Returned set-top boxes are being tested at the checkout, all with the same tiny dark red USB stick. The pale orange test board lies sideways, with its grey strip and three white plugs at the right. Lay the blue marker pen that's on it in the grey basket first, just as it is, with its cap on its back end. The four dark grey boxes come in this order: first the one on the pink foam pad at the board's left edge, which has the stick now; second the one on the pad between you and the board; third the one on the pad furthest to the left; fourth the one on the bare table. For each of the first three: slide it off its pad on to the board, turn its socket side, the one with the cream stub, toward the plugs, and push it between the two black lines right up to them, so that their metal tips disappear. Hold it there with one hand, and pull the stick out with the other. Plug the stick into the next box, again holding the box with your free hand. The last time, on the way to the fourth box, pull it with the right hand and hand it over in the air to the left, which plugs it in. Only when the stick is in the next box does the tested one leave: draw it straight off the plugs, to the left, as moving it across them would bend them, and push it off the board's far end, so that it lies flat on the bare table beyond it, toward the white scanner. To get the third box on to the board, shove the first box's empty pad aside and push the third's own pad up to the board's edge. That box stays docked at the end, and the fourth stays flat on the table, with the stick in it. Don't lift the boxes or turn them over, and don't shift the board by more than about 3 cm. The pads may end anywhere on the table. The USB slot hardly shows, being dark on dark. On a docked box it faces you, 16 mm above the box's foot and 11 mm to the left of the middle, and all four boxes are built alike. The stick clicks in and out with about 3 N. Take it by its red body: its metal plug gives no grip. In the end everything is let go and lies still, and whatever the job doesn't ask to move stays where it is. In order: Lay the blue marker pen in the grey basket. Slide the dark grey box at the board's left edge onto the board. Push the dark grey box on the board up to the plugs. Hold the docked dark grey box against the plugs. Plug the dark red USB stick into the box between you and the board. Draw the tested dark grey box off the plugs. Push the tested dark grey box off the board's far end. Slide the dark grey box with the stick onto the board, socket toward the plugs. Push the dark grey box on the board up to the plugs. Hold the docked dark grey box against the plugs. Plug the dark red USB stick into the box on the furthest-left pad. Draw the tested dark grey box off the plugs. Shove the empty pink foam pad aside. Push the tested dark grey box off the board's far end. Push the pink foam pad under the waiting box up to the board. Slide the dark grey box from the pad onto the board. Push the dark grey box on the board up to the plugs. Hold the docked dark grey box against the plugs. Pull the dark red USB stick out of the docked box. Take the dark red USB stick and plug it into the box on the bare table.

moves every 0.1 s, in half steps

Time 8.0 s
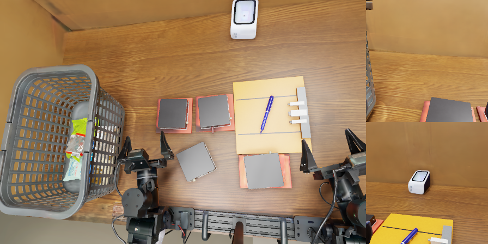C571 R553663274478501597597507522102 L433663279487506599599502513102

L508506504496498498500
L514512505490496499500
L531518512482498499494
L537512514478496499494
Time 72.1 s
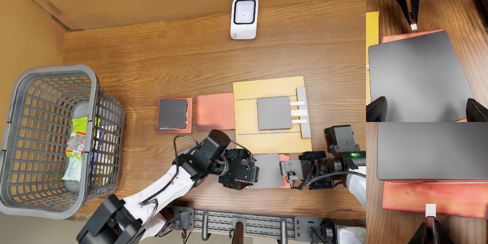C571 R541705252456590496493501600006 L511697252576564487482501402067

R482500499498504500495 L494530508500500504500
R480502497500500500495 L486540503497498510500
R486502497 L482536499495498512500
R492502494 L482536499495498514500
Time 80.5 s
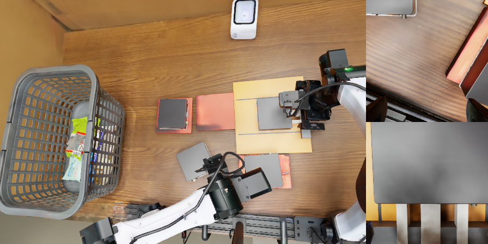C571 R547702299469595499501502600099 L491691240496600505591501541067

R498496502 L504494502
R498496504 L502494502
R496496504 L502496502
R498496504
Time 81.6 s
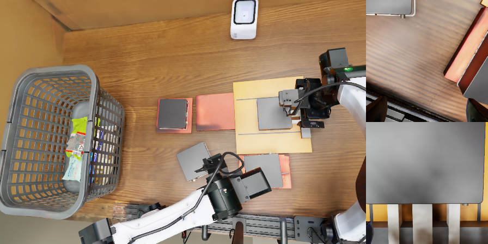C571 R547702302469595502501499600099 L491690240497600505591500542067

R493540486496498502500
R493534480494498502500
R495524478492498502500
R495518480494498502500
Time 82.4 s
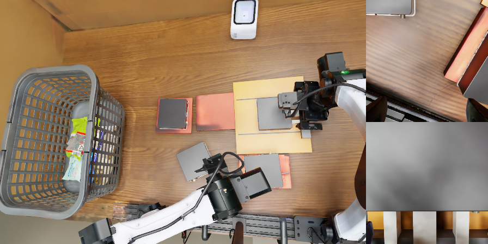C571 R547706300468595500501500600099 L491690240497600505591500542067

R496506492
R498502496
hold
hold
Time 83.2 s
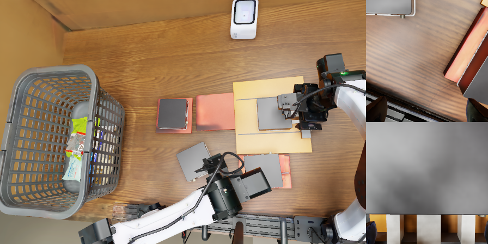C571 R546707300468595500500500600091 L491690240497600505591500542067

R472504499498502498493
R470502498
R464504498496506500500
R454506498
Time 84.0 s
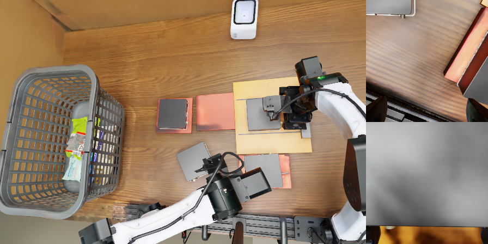C571 R537709300469595500499500600087 L491690240497600505591500542068

R486500499
R486500499
R486500499
R486500499
R488498501
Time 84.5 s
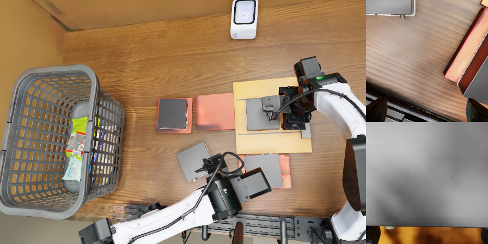C571 R536709300469595499500501600087 L491690240497600505591500542068

R490498501
R494498502
R496498504
R498498504
R498498504
R498498504
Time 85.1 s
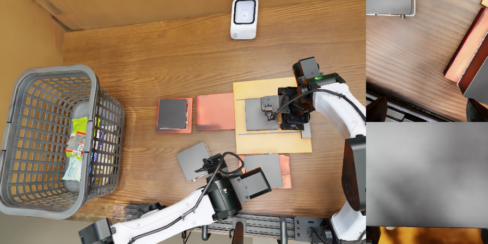C571 R535709299469595499501501600087 L491690240497600505591500542068

R498498504
R498496504
R502496504
R502496504
R502496504
R502496504
R523474513506500500500
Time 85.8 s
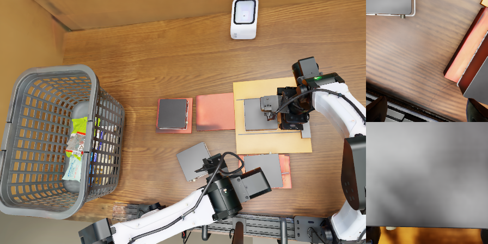C571 R535709300468595499500502600087 L491690240497600505591500542068

R543454520510500499500
R535438516510504499500
R522426507508508498500
R508424500506524496500
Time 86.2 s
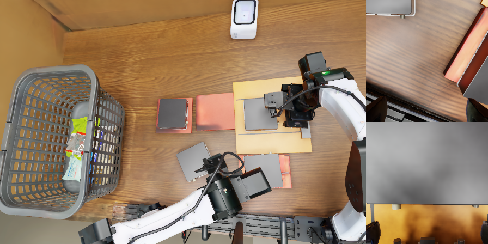C571 R537703300467594499502502600087 L491690240497600505591500542068

R502428498504540496500
R494444492502568496500
R491460486498588494500
R489476481496604494500
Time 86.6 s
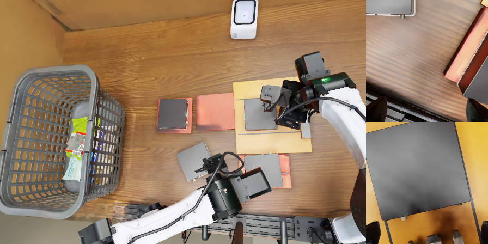C571 R532695300467594510529500596087 L491690240497600505591500542068

R493484484494614494500
R495492486494620496504
R499496490498624496500
R500498492498624496506
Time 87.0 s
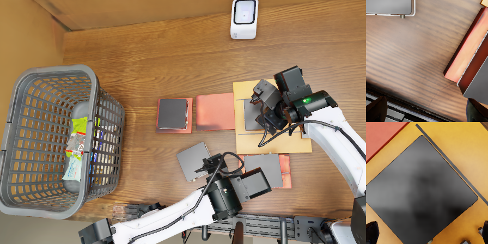C571 R525694299475594523572502569091 L491690240497600505591500542068

R502498494500626496500
R502504500502628496505
R502510502504628496500
R502508506506628496505
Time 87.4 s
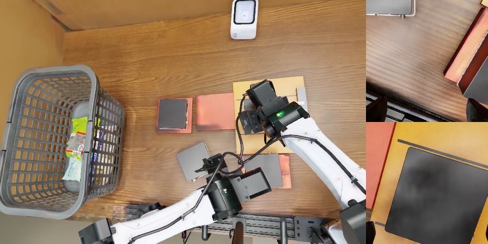C571 R518695296490595529597504523097 L491690240497600505591500542068

R499506510508628496500
R497496512510626497500
R493490514514626497500
R493490514514622497500
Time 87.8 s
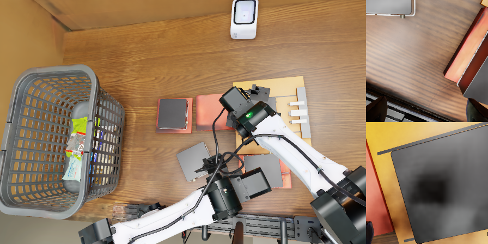C571 R512697294507596526595501468099 L491690240497600505591500542068

R491492513516618495500
R497494512516604495500
R499496512516594493500
R507498510514574491500
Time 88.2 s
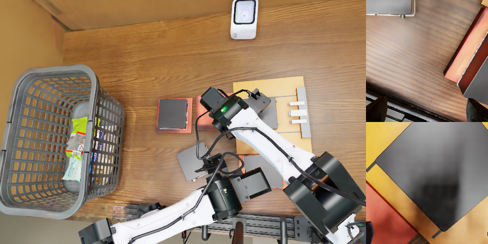C571 R507697293520596518570499428099 L491690240497600505591500542068

R511500509512556491500
R518510509512536491500
R523520511511522489500
R523516511509512489500
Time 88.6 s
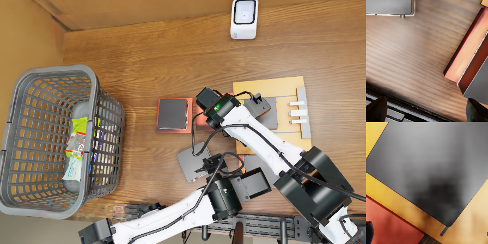C571 R506699292523596515556499417099 L491690240497600505591500542068

R525510511507508488500
R528506509507504488500
R527502511507504488500
R529502511507504488500
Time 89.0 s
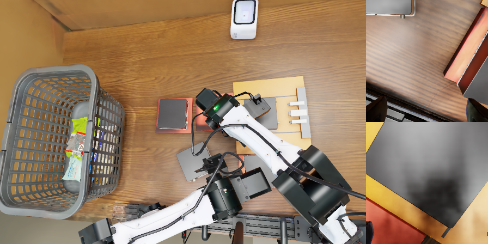C571 R505700292523596515555500416099 L491690240497600505591500542068

R527502511507504488500
R526502509505502490500
R522504505504502492500
R518502503502502494500
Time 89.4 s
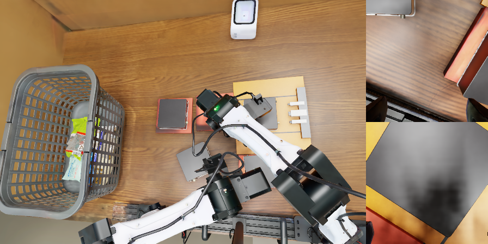C571 R508700293527595517554499416099 L491690240497600505591500542068

R510500503
R504500502
hold
hold
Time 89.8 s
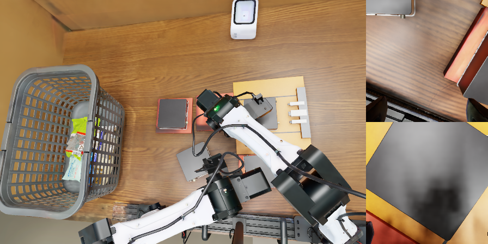C571 R508700293528594517554499416099 L491690240497600505591500542068

hold
R506520500
R510540499498504500500
R512550497
R508550498
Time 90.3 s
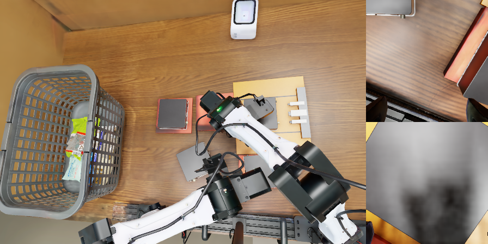C571 R510706293528594517553499415099 L491690240497600505591500542068

R510532507498498500500
R517516519
R518506535502496498500
R516502547504494494500
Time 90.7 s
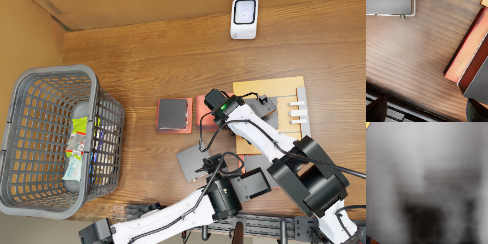C571 R512710296528594517552500415099 L491690240497600505591500542068

R520502567506494492500
R523496589507494490500
R529496597507492488500
R527498599509492485500
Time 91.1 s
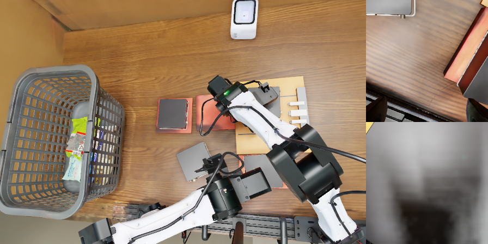C571 R515710307531593519552500414100 L491690240497600505591500542068

R529498599509492483500
R531498597509492482500
R539500592511492479500
R547500590513494479500
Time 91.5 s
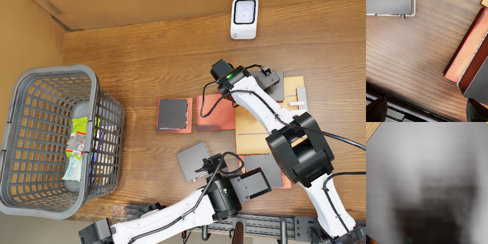C571 R519710321538589524553500415100 L491690240497600505591500542068

R553502587513494477500
R555502587513496477500
R559504587513496477500
R559506587513496477500
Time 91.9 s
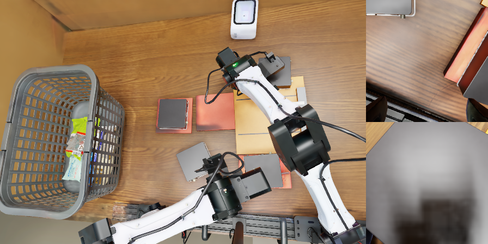C571 R527710333547583531554501416100 L491690240497600505591500542068

R562506583511496477500
R562508577509498480500
R547508558505498484500
R534508540501496488500
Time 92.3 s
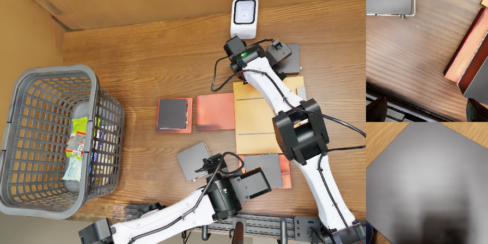C571 R534710344554577535553501415101 L491690240497600505591500542068

R519508523500496492500
R513506515
R509504512
R509504512
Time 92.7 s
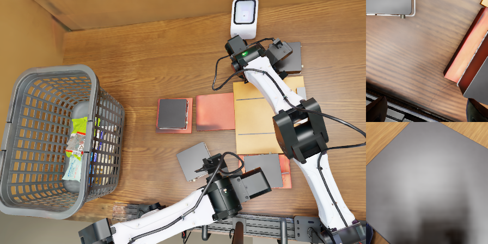C571 R535710345555576535554500416101 L491690240497600505591500542068

R509504512
R509504512
R507502510
R504500506
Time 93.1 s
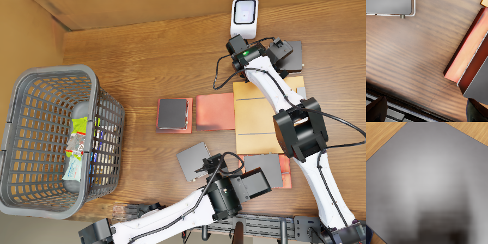C571 R536711346555575536555499416101 L491690240497600505591500542068

R502498504
R500498502
R500496502
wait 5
R479488483
R458480466504500502500
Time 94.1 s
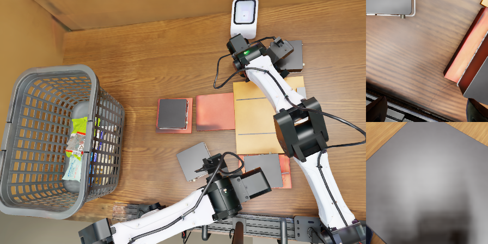C571 R537711346556575536555499416101 L491690240497600505591500542068

R460450466508498504500
R464418470512498507500
R469392474513498511500
R477372481517498513500
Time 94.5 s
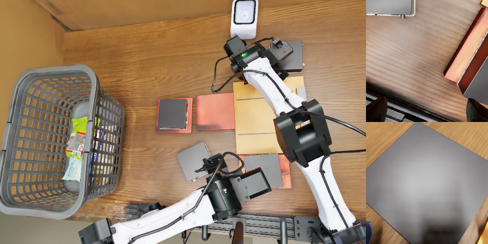C571 R535704343556574538555502416101 L491690240497600505591500542068

R489376481511492515500
R499394474503488518500
R516430453487476521500 L526504495498502498500
R531458440475464523500 L552508489498502494500
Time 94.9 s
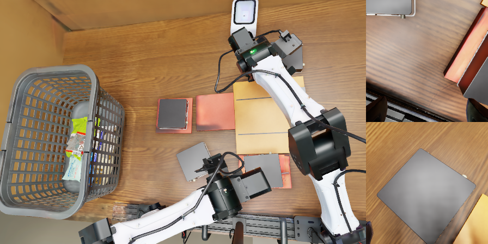C571 R538691340548577541559507419101 L492690240497600505591500542068

R556472419461450526487 L587516487496502494500
R565476408456438530487 L616518488494500492500
R571476400450432533484 L631522485492500492500
R569478398450426535489 L633524483492500494500
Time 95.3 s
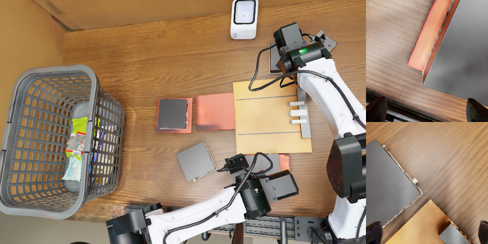C571 R556689327530591529574498432081 L508694239499600504592500540068

R563480401452426535486 L617520482492500494500
R557480405456428536490 L599518483492500496500
R544488420462436534490 L575514488494498498500
R533494432468444532494 L560512491
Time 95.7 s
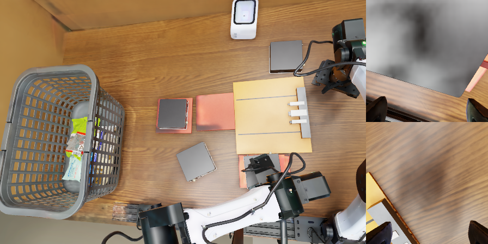C571 R573690312511599507589493454066 L523697239500600503592499540068

R518486453479456525494 L534510490
R511482471489468521500 L519506489
R493486488495478516500 L513504489
R482490495499484512500 L513504489
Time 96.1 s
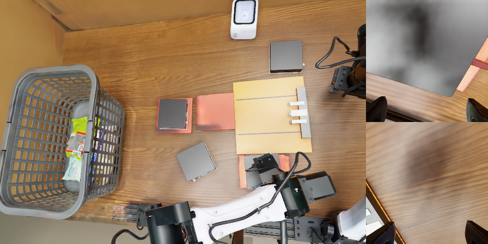C571 R578688308505600500594495467061 L525697239500600502591499541068

R476494499501490510500 L513504487
R476494497501494510500 L513504487
R476494497500496508500 L509504489
R476494499500496508500 L506502492
